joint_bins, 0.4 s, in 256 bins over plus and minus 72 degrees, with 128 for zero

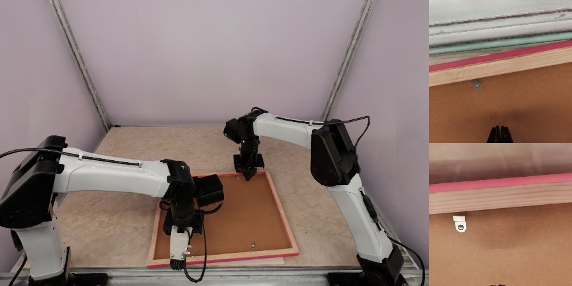R joints 40 134 118 -77 0 39, 340 -117 54, -5 -4 -100, 1 -100 3, 0. L joints -69 107 77 -62 0 115, 118 88 58, -1 3 -100, 8 100 3, 0. Camera -174 3 649, 77 0 -64, 0 -100 -1

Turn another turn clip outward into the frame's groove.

144 96 84 137 128 70 0 152 146 154 117 127 129 0
